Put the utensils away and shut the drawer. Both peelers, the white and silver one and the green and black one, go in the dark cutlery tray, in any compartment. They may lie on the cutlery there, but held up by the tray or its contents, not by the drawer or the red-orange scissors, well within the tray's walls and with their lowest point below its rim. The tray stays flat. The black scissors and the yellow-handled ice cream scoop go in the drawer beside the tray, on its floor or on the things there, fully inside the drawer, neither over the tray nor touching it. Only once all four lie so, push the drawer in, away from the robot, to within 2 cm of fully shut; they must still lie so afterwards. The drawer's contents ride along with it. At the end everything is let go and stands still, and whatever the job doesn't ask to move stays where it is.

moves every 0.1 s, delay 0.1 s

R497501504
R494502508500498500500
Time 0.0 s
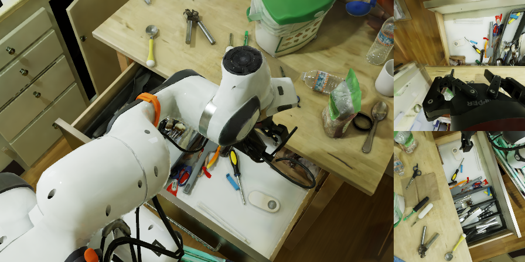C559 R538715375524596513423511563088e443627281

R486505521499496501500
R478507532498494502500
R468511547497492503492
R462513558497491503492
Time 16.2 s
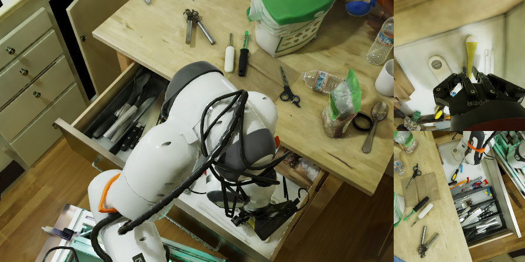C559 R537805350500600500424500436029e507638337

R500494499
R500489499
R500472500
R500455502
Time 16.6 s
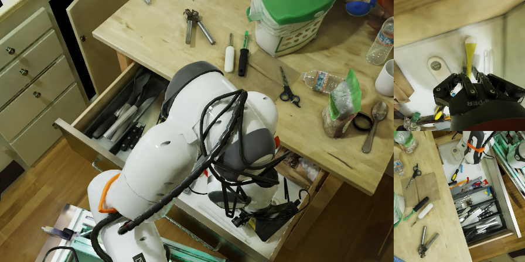C559 R537805349499600500423499436029e505637337

R501434513500503499500
R499419523501507498500
R495412535502513499500e421453430
R491410543503518500500e432461414
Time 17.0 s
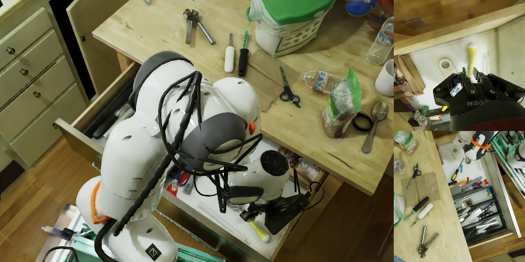C559 R543789352500600497422498437029e490628333

R492410545503522500500e443472411
R496411545503523499500
R501418548503523499506
R506426550502523499506
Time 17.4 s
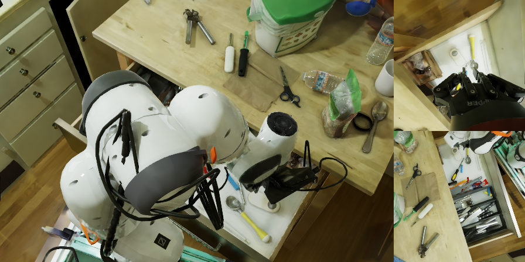C559 R543767364499600499412499452029e477621317

R512438556500523499506
R517448562498523498500
R520463571498523499507
R522475577498523499506
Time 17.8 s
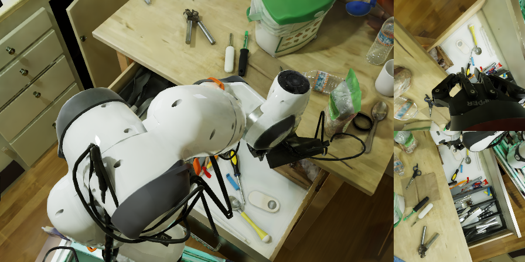C559 R548745382500600503403500474038e473620313

R527490580497523500500
R530502582496523500500
R533509584495522500500
R534513585495522500500
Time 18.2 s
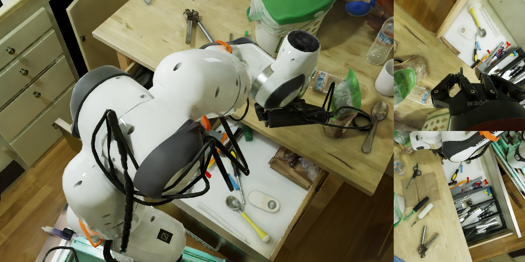C559 R554740404499600503400500494042e477623328

R533515583496521500500
R532515580497520500500
R529516571497516499500
R526517563497512499500
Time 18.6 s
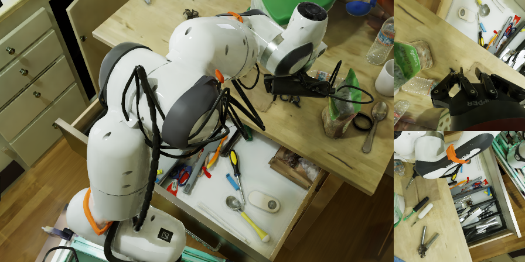C559 R561742424499600502400499510042e483629345

R521517554497508499500
R519518548498506500500
R515515537499505500500
R512513528499505500500
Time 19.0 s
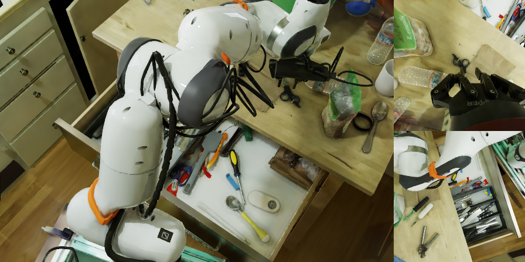C559 R567746438500600500401500515042e487638358

R508509518499505500500
R505505512499504500500
R502503508500504500500e509505501
R500502506500504501500e507503499
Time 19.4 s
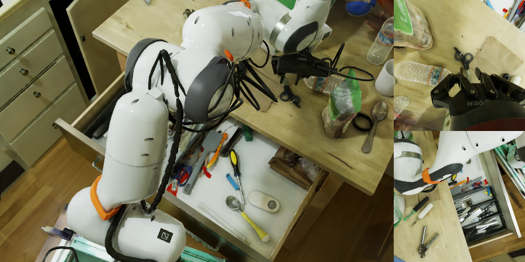C559 R569748443500600500401500515042e489643362

R500502504500504500500
R501501502499504500500
R501502502499503499500
R501502501
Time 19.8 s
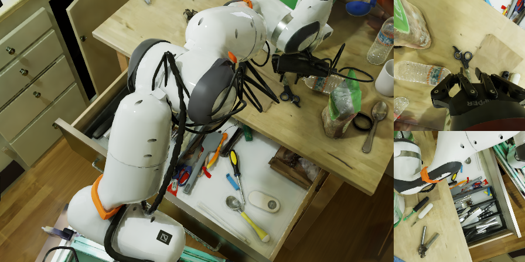C559 R569748444499600501402499518042e490643362

R501502500
R502501500
R502501500
R501500500
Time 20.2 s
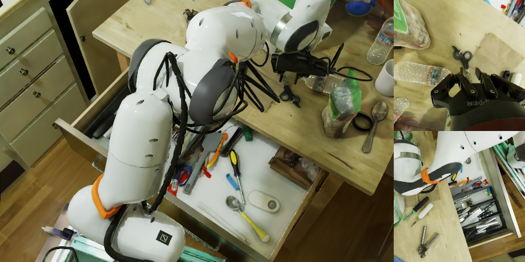C559 R569748444500600500402500519042e491643362

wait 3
R500503500500498499500
R501506501500496498500
R502512502500493497500
R502518503500489496500
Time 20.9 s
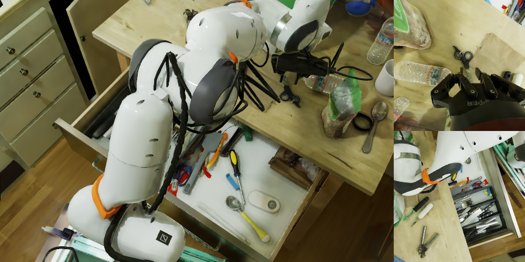C559 R569749444501600499402501517042e491644363

R502520502500490497500
R501520500500492498500
R501519499501494499500
R500517498501496499500
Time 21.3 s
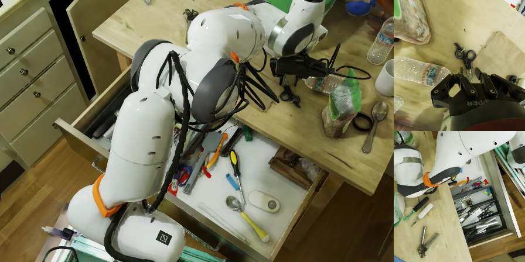C559 R570754445503600498401503512042e491646364

R500515498501496499500
R499513497501497500500
R499509497501497500500
R499508497501497500500
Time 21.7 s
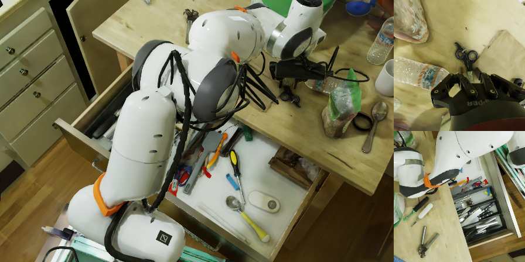C559 R570757446504600498401504511042e492647365

R499508497501497500500
R499508497501497500500
R499508497501497500500
R499508497
R499508497
R499508497
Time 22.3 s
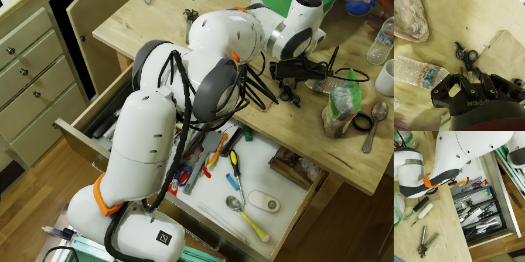C559 R570757446504600498401504510042e492647365

R499503497
R499499497
R499499497501499500460
R499499497501499500460
R499499497501499500461
R498501496501499500470
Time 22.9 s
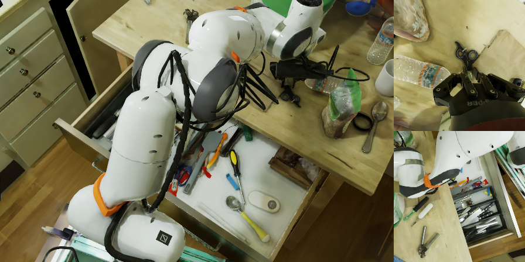C559 R571757446504600499401505510026e492647365

R496501496500498501479
R496501496500498501481
R496501496500499501481
R496501496500499501481
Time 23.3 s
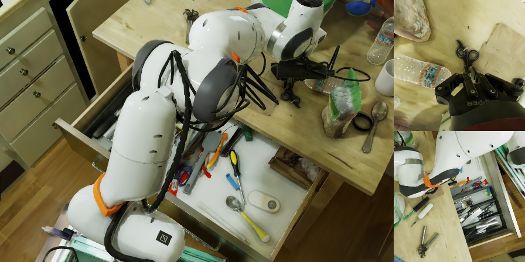C559 R571757446505600499400505509019e492647365

R496500496
R496500497
R497501498
R498501499
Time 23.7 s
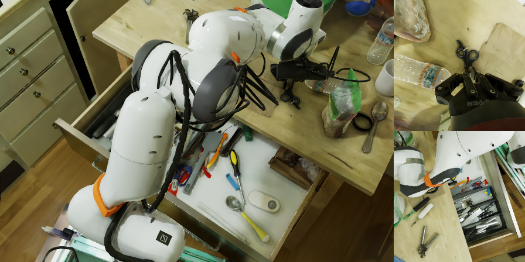C559 R570757445504600499400504508019e492646365

R498494501
R498488501
R498475502
R498463502
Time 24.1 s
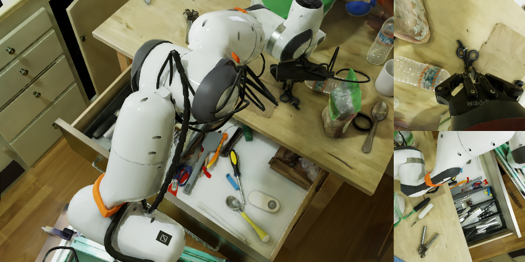C559 R570756444504600499400504508019e491645364

R499460503
R501461503
R503470502
R505480502
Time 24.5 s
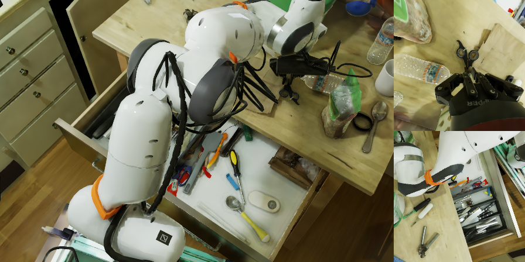C559 R568749445502600500400502508019e490643362

R506487502
R506490502
R506490502
R506490502
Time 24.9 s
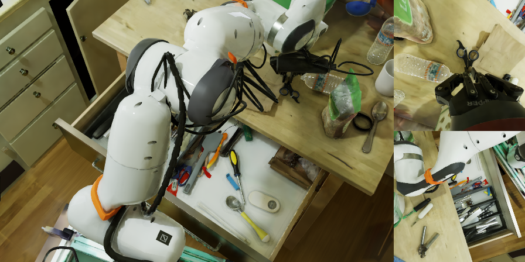C559 R568748444502600500400502508019e490642361

R506490503
R505491503
R504494502
R503498501
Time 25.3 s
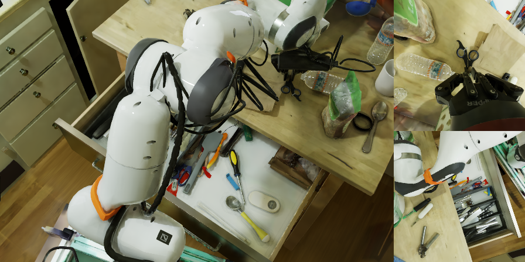C559 R569745445503600500400503507019e489642361

R502501500
R501503500
R501503501
R501503501
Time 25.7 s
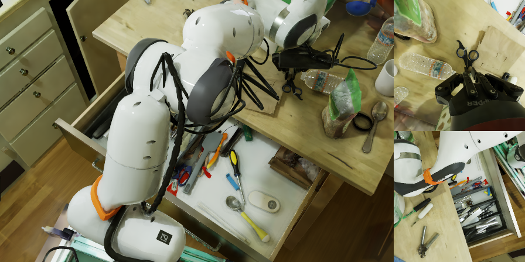C559 R569744445504600499400504507019e489642361

R500503501
R500502501
R501502501
R501501502
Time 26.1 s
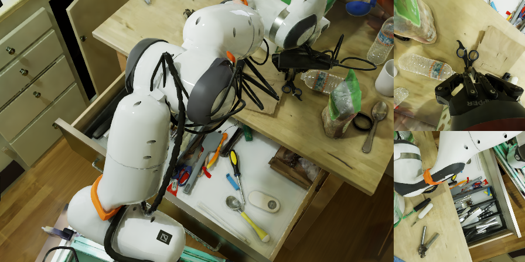C559 R569745445504600499400504508019e489642361

hold
hold
hold
hold
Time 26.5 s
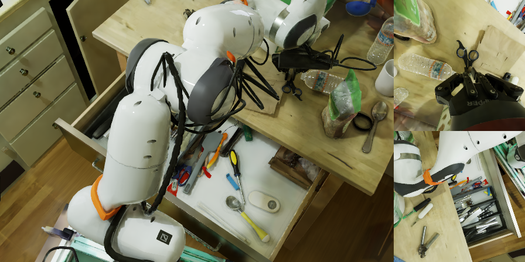C559 R570745445504600499400504508019e490642362

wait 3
R500503500501503500490
R500506501501505500490
R500511502501509501490
R501515503501511501490
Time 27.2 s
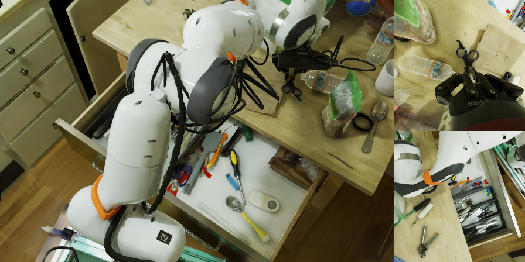C559 R570746445504600499401504511019e490643362

R501518504501513502490
R502520506502514502490
R502519507503513502490
R502519507503511502490
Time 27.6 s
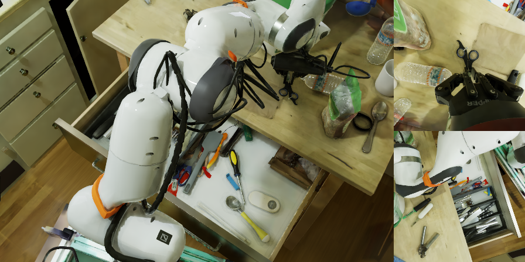C559 R570751445503600497403504523019e490645364

R502516506503507502490
R501514505503505502490
R501509505503503502490
R501505504503502501490
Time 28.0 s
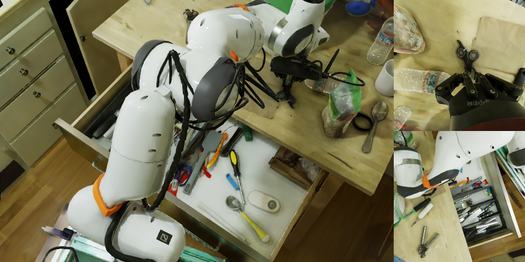C559 R570756445502600497404503529019e491647366

R501502504503502501490
R501500503503501501490
R500500503503501502490
R500500503503501502490
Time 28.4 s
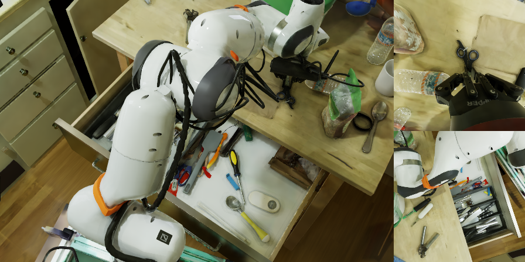C559 R570757446502600497404503529019e491648366

R500500502503501501490
hold
hold
hold
